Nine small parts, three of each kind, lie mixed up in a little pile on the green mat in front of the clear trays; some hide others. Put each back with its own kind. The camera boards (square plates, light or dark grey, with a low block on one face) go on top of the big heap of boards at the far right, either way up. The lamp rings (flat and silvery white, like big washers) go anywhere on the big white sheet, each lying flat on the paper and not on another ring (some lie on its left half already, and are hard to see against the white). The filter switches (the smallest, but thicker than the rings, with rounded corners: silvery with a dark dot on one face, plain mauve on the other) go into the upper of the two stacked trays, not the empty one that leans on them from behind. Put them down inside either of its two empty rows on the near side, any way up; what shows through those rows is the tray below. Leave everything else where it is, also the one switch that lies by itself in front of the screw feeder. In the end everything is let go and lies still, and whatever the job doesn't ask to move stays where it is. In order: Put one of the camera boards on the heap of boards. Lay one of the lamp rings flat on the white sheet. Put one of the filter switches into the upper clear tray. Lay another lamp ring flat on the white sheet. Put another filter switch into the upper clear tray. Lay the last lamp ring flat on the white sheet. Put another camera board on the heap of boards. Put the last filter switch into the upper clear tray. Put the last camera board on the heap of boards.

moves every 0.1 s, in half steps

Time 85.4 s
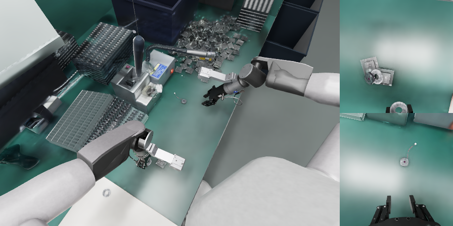C561 R539695372452587514529500596034e630607318 L473703301500600500463501407032e431594245

L451500440
L451500440
L451498440
L470500460
L470500460e480508452
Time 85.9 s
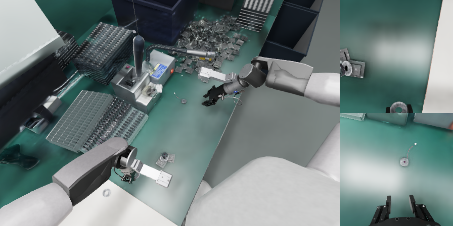C561 R539695372452587514529500596034e630607318 L463703288500600500463500407032e424591232

L462500451e475510436
L456500440
L473502460
L472506462
L462512451
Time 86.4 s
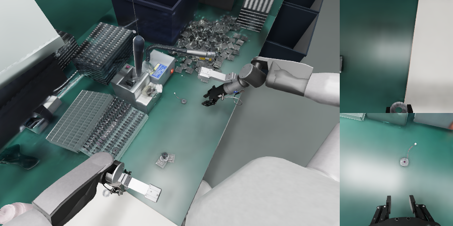C561 R539695372452587514529500596034e630607318 L456703279500600501463501407032e420592220

L453516438e486524419
L472510462e490526443
L484528469
L478546469
L479542465
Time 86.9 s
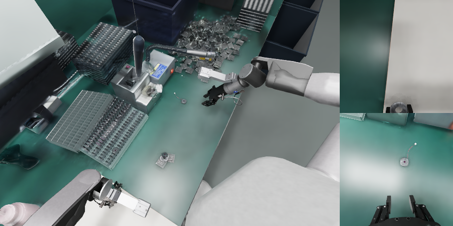C561 R539695372452587514529500596034e630607318 L447709269500600501463501407032e418597207

L488528477e499528479
L492522488e498530483
L498524490
L499522494
L500514497500500500514
